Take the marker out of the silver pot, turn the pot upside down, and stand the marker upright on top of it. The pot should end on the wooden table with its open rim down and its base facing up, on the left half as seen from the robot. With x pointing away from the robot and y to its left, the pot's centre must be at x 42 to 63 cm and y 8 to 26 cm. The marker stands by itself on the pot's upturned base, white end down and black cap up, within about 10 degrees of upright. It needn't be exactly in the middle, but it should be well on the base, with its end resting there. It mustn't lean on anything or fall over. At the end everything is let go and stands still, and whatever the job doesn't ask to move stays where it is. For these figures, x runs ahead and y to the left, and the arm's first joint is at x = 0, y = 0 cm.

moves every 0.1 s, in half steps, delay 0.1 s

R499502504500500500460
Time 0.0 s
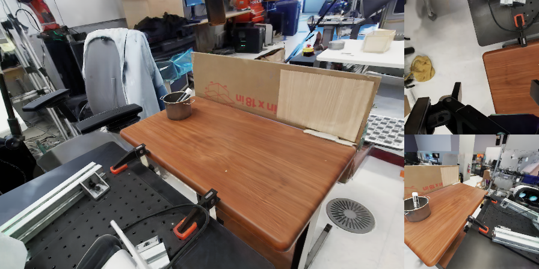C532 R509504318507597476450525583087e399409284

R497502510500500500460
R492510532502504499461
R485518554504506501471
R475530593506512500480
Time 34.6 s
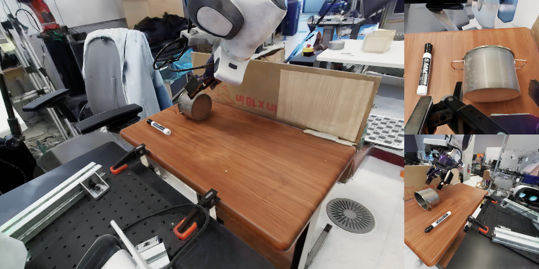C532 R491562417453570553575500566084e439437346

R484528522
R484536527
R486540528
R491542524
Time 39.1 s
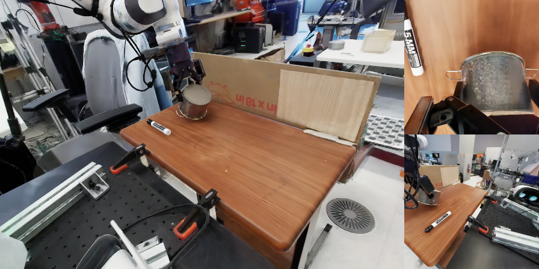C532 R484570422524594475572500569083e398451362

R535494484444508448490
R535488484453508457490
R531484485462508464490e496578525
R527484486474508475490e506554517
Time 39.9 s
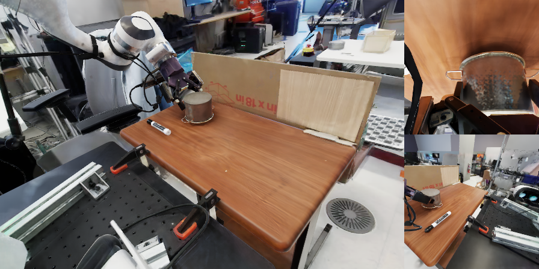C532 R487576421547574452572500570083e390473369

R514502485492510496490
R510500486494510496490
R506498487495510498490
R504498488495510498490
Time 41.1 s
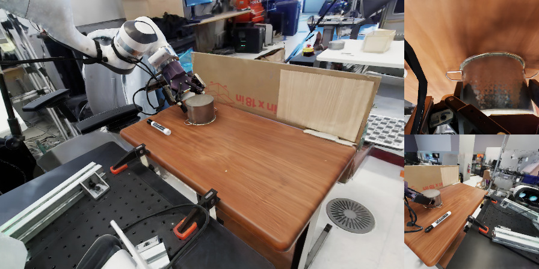C532 R488578421547572449574500568083e391475370

R501498491
R498498494
R496498495
R496498495
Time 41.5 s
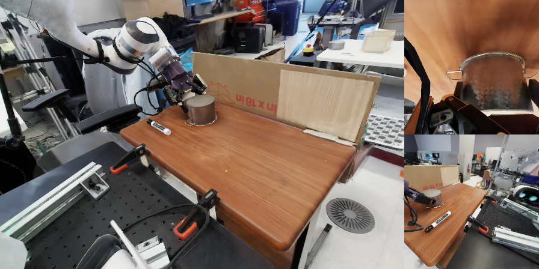C532 R489578420547572448574500567083e392476370

R496498495
R496498495
R496498495
R497498497
R497498497
R497498497
R497498497
R497498497
R497498497
R497498497
R497498499
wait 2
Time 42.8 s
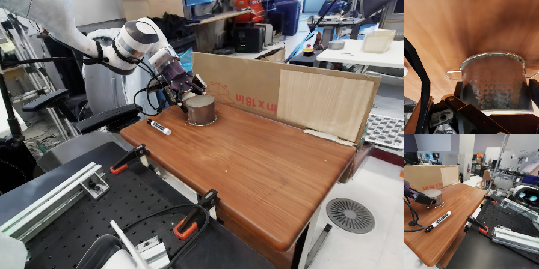C532 R488578419547571448574500567083e392475370

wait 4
R499498504
R502498506
R502498506500498500514
R502498506
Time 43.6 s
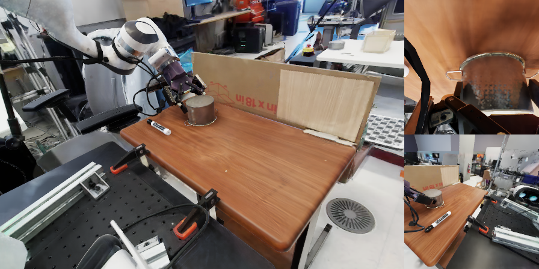C532 R488578419547571448574500567083e392475370

R503498503
R503498503
R503498503
R503498503
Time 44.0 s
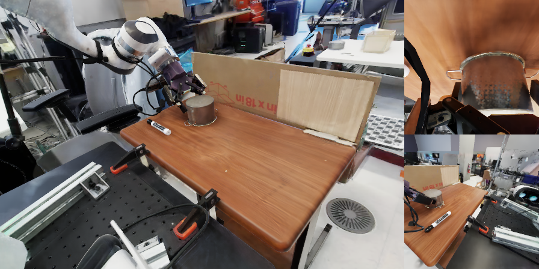C532 R488577419547572448574500567087e392475370

R503500503
R503500503
R503500503
R503500503
R503500503
R500490506
R495478510
R479456512502500499500
R460436512
R411422489505502507500
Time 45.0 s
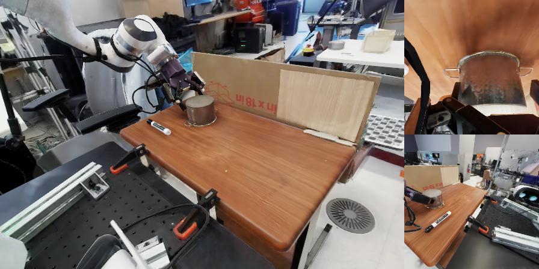C532 R487574423548572450573499568087e389472368

R369414459508504512500
R343428426512504515500
R330446402513506519500
R356482402515506518460e434374409
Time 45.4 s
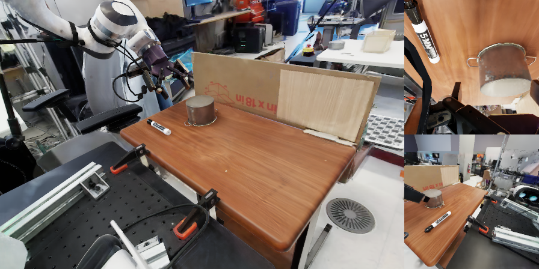C532 R468562420546576454572499570087e380461362

R389512412513508514460e461400425
R436530433512510511461
R466542451508508504470
R500500500500500500500
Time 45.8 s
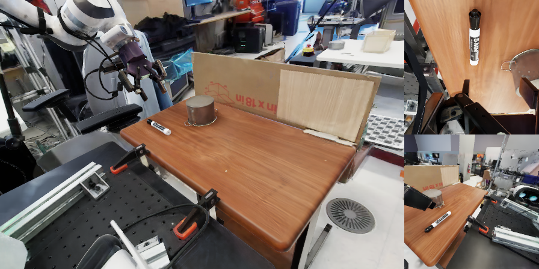C532 R457561414540581456572501569057e374451354

R500500500500500500510
R505484507499498498519
R504484505499500498520
R506484504499500498513
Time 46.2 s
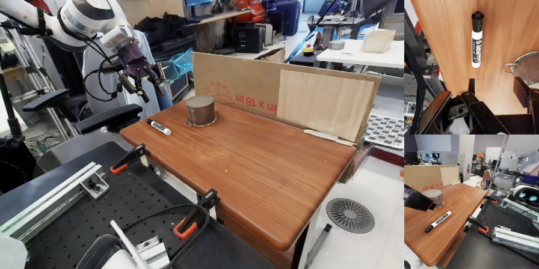C532 R457562414540581457572502569062e374451354

R504486501
R506488498
R504488499
R504488499
R504488499
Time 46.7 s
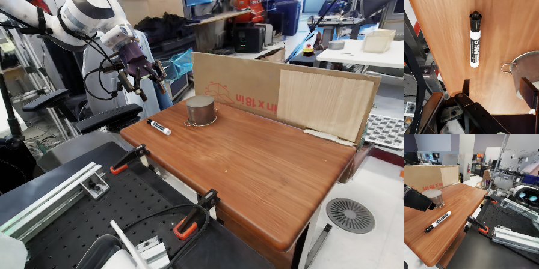C532 R457561415540581457572501569066e374451354

R501492497
R499494496
R496496495
R497498497
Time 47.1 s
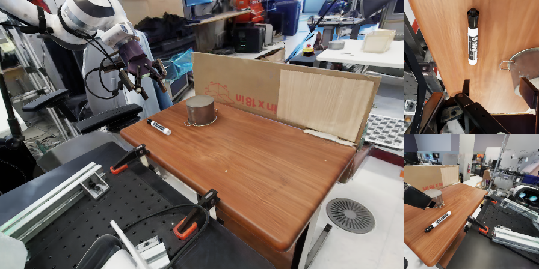C532 R458560415540581457572501569066e374451354

hold
hold
hold
hold
R501500497503500503480
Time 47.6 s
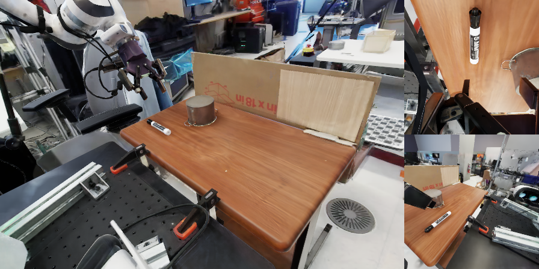C532 R457560414540581456572502569066e374450354

R503500497508502506480
R504504492515502514482
R504510486524502519491
R500520481533502529500
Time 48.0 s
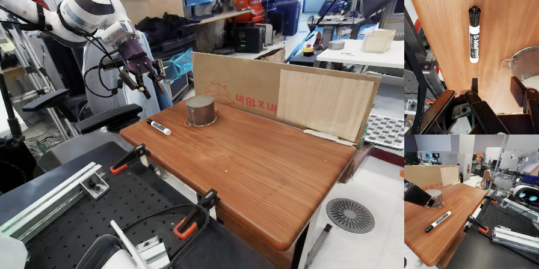C532 R458559414538583459573501569046e375448353

R498526475539502533500
R493530473540502535500
R488532472542502534500
R483534476538502531500
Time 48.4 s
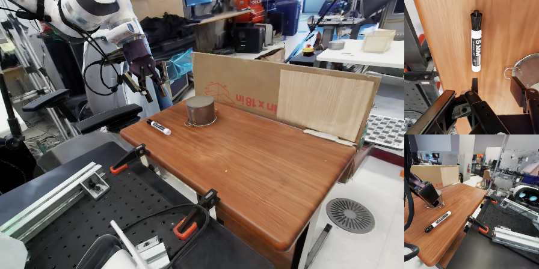C532 R459562411525593472573501568046e380440349

R480534479533502529500
R480528486526502519500
R485522493519502512500
R489514500513500506500
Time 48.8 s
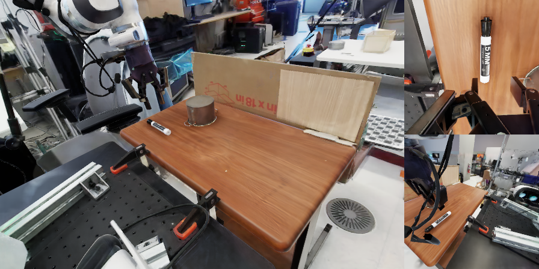C532 R457565407514597482574501567046e385433346

R495512504510500503500
R499510504509500501500
R504510505509500501500
R506510504509502501500
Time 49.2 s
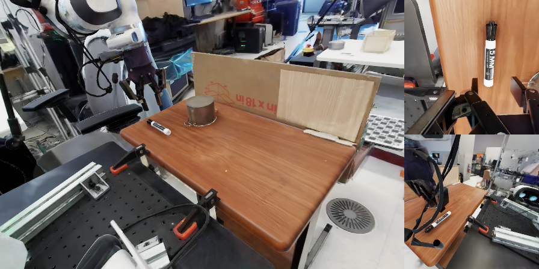C532 R455566407513598483574502568046e386432345

R506508500506502500500
R504504501
hold
hold
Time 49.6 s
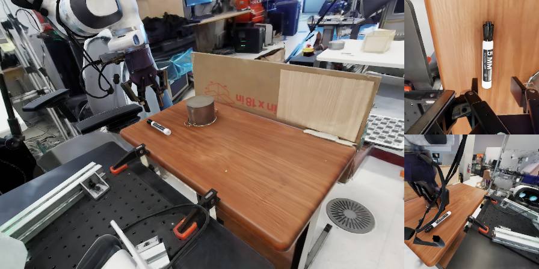C532 R456567408513598486574499567046e387432345

hold
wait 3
R501512497
R501524497
R502546495
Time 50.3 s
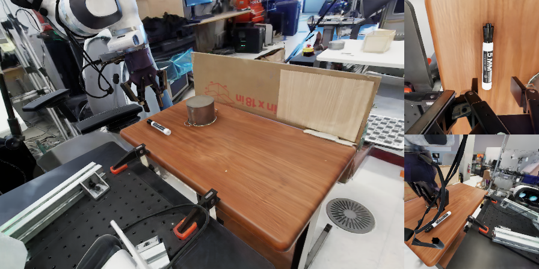C532 R455568408512598487574500567046e388432345

R504562494500498500500
R510572492
R514576491
R516566492
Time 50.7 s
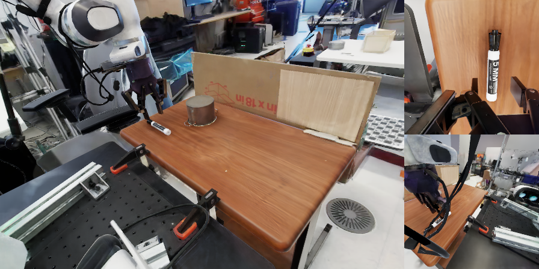C532 R454576407510599489574500567046e389434348

R515558495496500495500
R515540501496500495500
R514528504
R513518508
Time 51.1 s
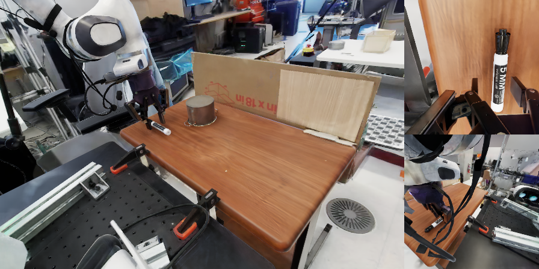C532 R455581405511599488574500567046e389437351

R513514508
R513514506497498497460
R513514506497498497460
R510514503497500497460
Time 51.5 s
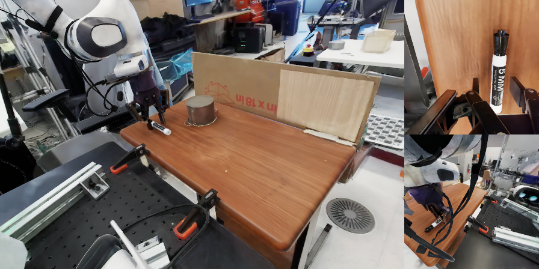C532 R455582406511599488574500567034e389438352

R507510502497500499466
R503506501497500499475
R500502500500500500484
R499502496498500501485
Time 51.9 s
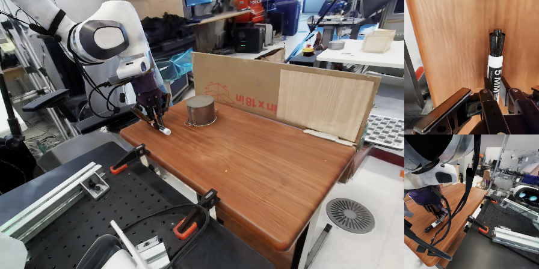C532 R457583407513598488574499568015e389440353

R499502496498500501485
R499502496
R499502496
R499502496
R499502496
R499502496
R499502496
R499502496
R499502496
R499502496
R499502496
R499502496
R498502494
R498488494
R498474494
R501442496501500504490
R501414497504500505490
R510388499517500519490
R515376499531500534490
